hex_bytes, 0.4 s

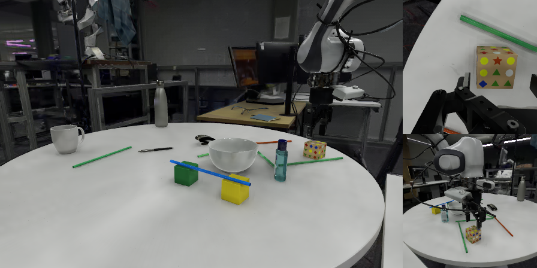R 403 225 848, -1 100 0, -80 -1 -61, 78. Camera 303, 0 25 97, 100 0 0

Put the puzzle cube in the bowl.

8027FE9278008008001E7
